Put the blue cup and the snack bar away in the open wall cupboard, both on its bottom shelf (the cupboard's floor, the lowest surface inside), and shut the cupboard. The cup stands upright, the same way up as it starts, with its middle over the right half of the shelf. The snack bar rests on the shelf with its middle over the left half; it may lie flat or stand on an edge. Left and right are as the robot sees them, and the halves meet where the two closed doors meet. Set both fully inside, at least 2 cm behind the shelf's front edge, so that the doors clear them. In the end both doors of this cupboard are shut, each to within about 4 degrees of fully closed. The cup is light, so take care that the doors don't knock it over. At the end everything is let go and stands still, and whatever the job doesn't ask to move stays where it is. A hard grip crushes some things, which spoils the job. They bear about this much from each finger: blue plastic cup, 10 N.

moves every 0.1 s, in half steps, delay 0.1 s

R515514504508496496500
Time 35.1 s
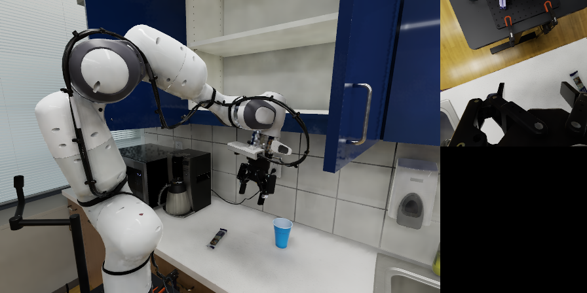C512 R522585420478597490445496583087e439489364

R529526508516490492500
R551548512527482488500
R565566515537476486500
R576580519545470482500
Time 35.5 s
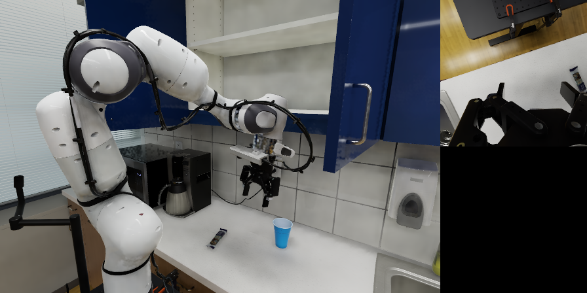C512 R527588422483598496440493580087e440489364

R587590522550466478500
R589594529554464476500
R588596533555464475500
R586598542554464473500
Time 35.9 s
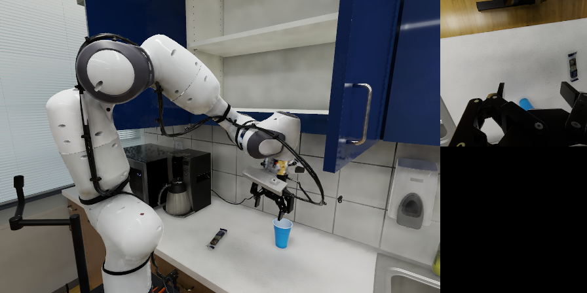C512 R540601426492598520427480565087e446489366

R583596547549466473500
R563572534533474477500
R562572538528474477500
R553546533520482480500
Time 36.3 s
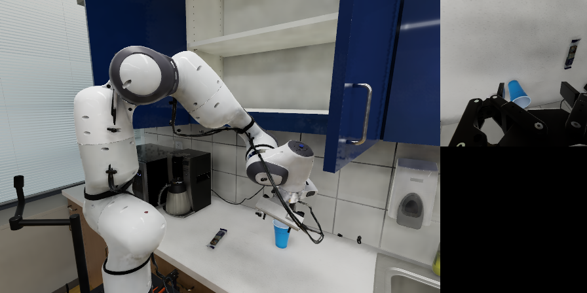C512 R549614432497590544416474547087e456491375

R563556546530478478500
R570570560538472474500
R575588576545466472500
R580604583548462471500
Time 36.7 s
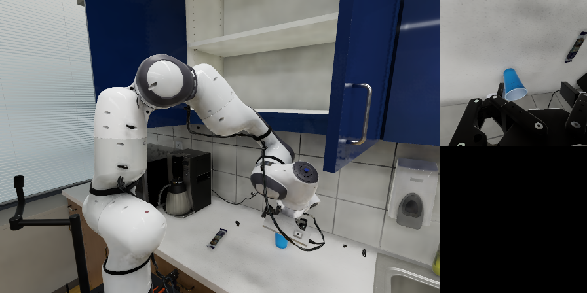C512 R554622440500581559409476533087e465495386

R582612590549462470500
R584614594552462469500
R585614596553462471500
R581606591552464472500
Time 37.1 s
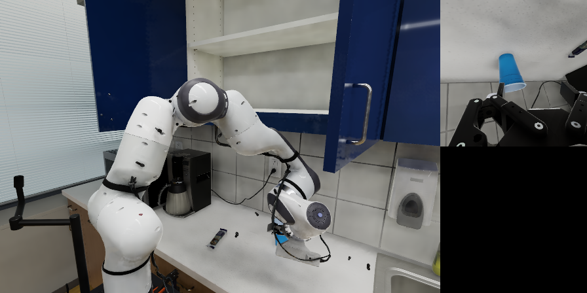C512 R562637452497564577402483511087e483508399

R579598587549468473500
R569580574544472476500
R561562565539476480500
R546534546528484484500
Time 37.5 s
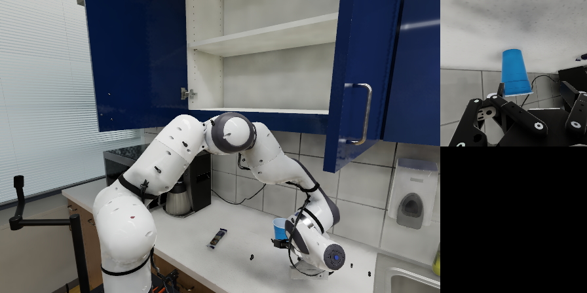C512 R570652463490546588401493492087e500527404

R535512530519492489500
R526494518512496491500
R519484512509500495500
R514482508509500495500
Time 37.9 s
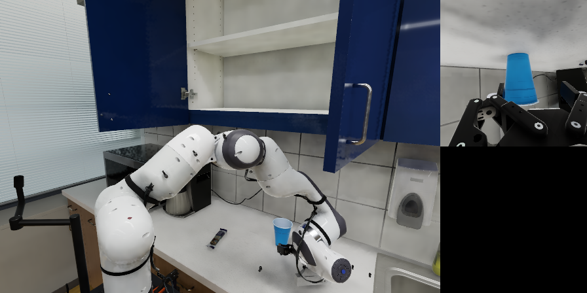C512 R573657467487541590401497487087e506537405

R511484506508500496500
R509488502507500498500
R506494499
hold
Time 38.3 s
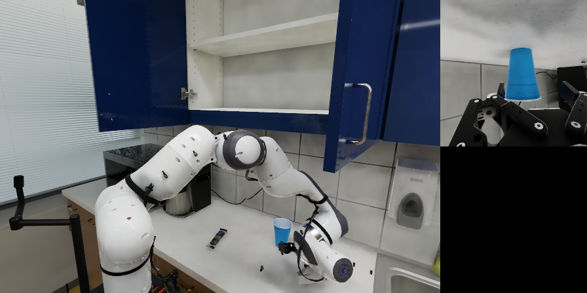C512 R575655468487538592401499486087e506537404

hold
R499504502
R498502503
hold
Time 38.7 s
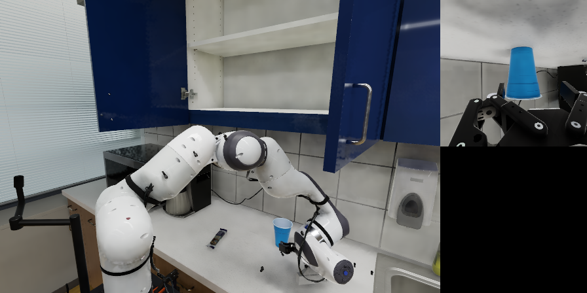C512 R575654468487537592401499487087e507537404

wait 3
R505510514
R506520528
R511532547
R513544561
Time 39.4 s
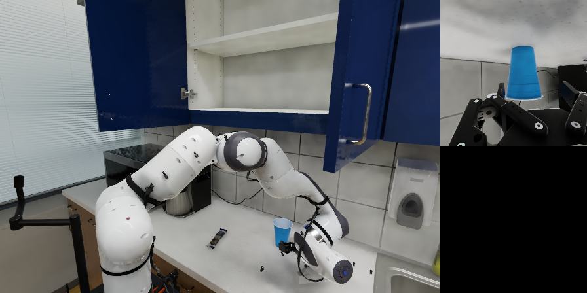C512 R575655470487536592401500486087e507539404

R513548568
R513546571494502501500
R510534571494502501500
R507522569493502502500
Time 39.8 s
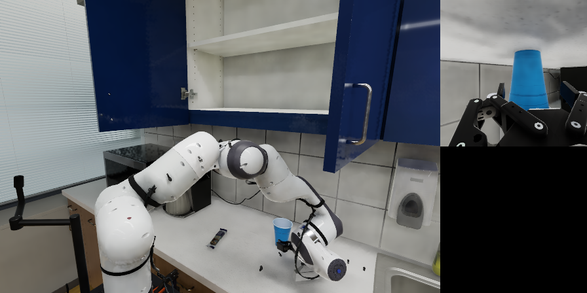C512 R575660480487535593401501485087e508544407

R504512564493504502500
R502508560492504504500
R498508552492504504500
R494508546492504504500
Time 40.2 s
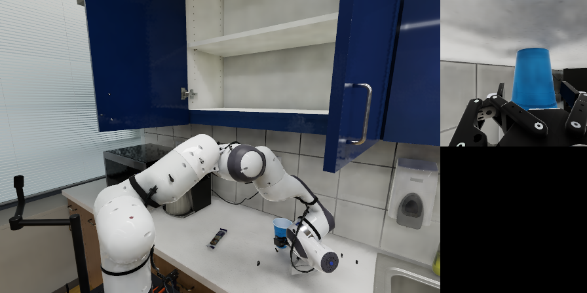C512 R575661490486535593401502485087e507547411

R494510536493504502500
R494510531495504503500
R498510519495504503500
R503510510493504505500
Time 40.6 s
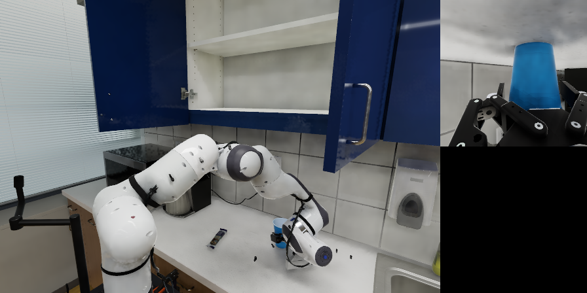C512 R573661496486535593401502485087e506548413

R506508502492506504500
R507508501492506504500
R506506502493504502500
R504506501493504502500
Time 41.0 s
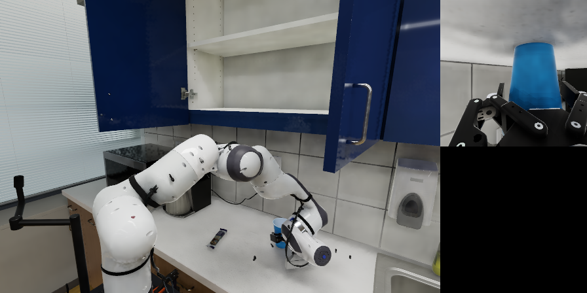C512 R573661496487535593401501485087e506548413

R503504502495504503500
hold
hold
hold
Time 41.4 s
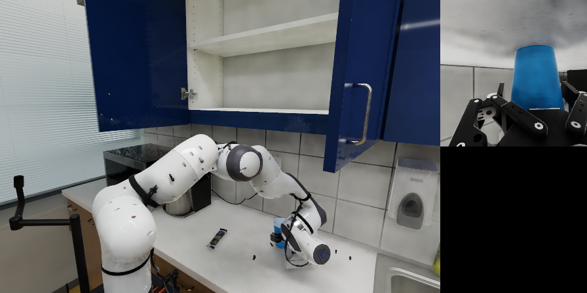C512 R573662496488537592401500487087e505548414

hold
R500496497
R498496499
R498496499
R498496499
R498496499
R498496499
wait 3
